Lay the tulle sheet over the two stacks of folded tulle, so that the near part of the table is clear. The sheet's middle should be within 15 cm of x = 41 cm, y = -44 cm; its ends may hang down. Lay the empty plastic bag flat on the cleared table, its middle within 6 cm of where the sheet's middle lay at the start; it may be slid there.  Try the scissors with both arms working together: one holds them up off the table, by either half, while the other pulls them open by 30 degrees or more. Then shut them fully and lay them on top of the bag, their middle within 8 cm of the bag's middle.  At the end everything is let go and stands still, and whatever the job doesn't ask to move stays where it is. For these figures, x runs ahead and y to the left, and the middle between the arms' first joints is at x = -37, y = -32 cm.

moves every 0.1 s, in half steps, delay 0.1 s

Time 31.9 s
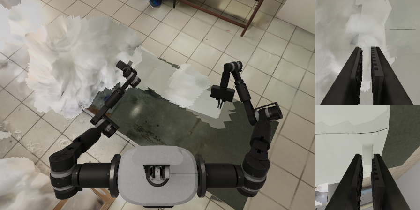C566 R610800382502583445586471459008e644750345 L445787457485573567581548467008e411771344

R521528577505498504492 L510530559499496494493e501456531
R519544563505496506492 L506544550499496492493e492462527
R516556555507496511492 L499550547499498492493
R514562541508498516492 L496560535495500486493
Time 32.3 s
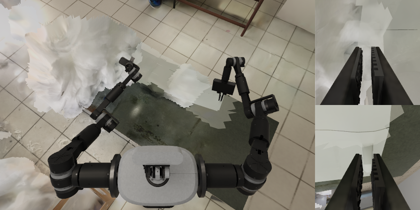C566 R616808398500586449589477460008e637743352 L447795469488574567585543468008e412763350

R510562530508498519492 L495566526492500481493
R507562518510498523492 L489566517490502474493
R499562507511496529492 L487564510488504470493e468492508
R503566500511496529492 L481566508486502469493e464486510
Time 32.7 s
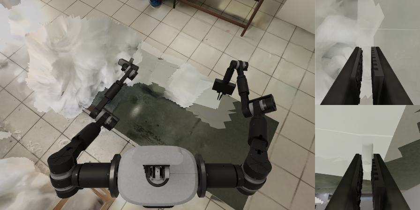C566 R617821405487589456592495462009e634744352 L448809474503579562590525465008e411761351

R502566497511498529492e517546475 L474568508486502469493
R502552494509498525492e510538480 L479550507490502477493
R499540494505500519492 L485536503492500484493
R504522495502500507492 L493516502496500489493
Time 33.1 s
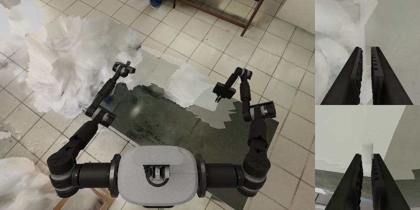C566 R617833406470588463592516465009e637751349 L444822476520582554592503461008e406758353

R501504498 L496502502
hold
hold
hold
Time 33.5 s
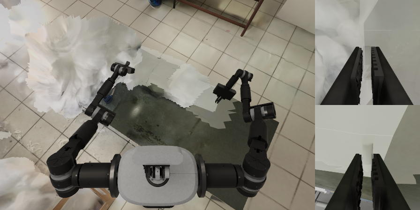C566 R617835405469588463592518465008e638752348 L444824476523582553592499461008e406756354

hold
R500500500500500500518
R500500500499500502518
R500500500500500500508
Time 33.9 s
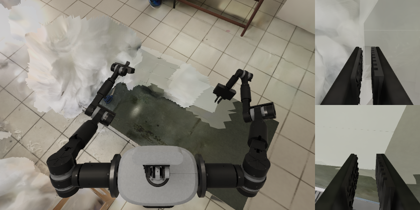C566 R618835405469587463592518465021e638752348 L444824476523582553592499461008e406756354

hold
hold
hold
hold
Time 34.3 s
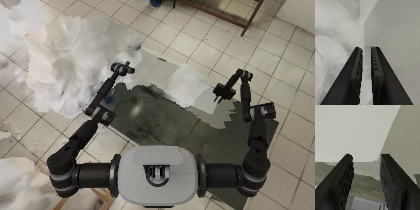C566 R617834406469588463592518465026e638752348 L444824476523582553592499461008e406756354

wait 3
R505486506
R511470511
R511464509500488500500
R512464501501476498500
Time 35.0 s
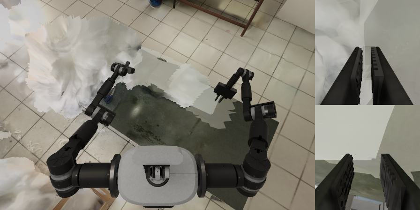C566 R619831406470588462593518467026e638750349 L444824476523582553592499461008e406756354

R503480487502462494500
R500500470502450491500
R495512461501444493500
R494516455501442493500
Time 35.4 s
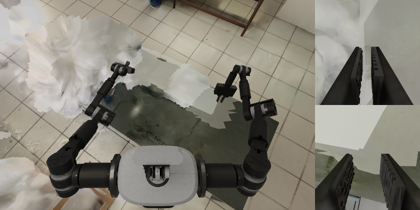C566 R620828402486589456599514497026e638749349 L444824476523582553592499461008e406756354

R496516456502440491500
R497518455502440491500
R495518454502440491495
R497518455500440490495e516532472
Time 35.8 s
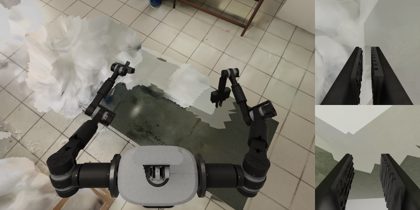C566 R618831393512590457590508542024e640755345 L444824476523582553592499461008e406756354

R497516455500440490500e516530472
R491516455501440493500
R495518458502444491500
R496520459502448491500
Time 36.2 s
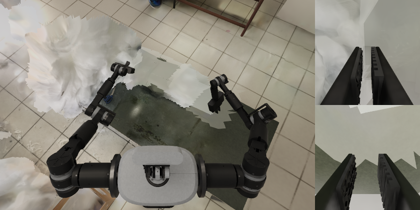C566 R617834384535588469563502578021e644760340 L444824476523582553592499461008e406756354

R496528469501460496500
R499536479500474497500
R500542487500488497500
R499546494
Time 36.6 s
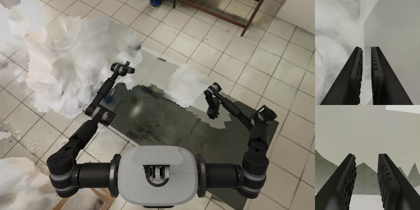C566 R617840379545587480541499591021e647762336 L444824476523582553592499461008e406756354

R498536496
R498528496
R498518499
R498510499
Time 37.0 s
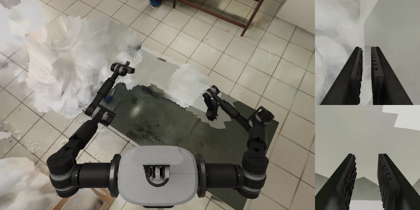C566 R617847378546587481540499592021e645765335 L444824476523582553592499461008e406756354

R500504500
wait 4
R500502500
hold
hold
hold
R500506500
R501508498
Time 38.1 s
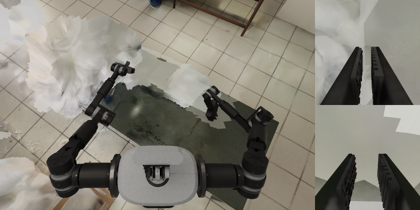C566 R617848378546587481540499592021e645765335 L444824476523582553592499461008e406756354

R501504498
hold
R493502489
R486502479
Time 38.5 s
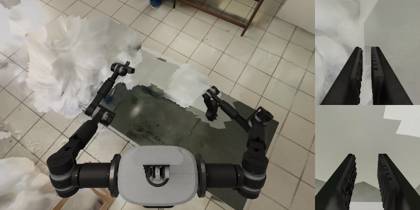C566 R617849378546587481540499592021e644766335 L444824476523582553592499461008e406756354

R484502475
R487502475
R487502475
R487502475
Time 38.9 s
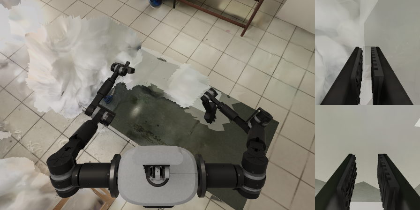C566 R613849373546587481540499592021e645767333 L444824476523582553592499461008e406756354

R487502475
R487502477
R487502477
R486502476
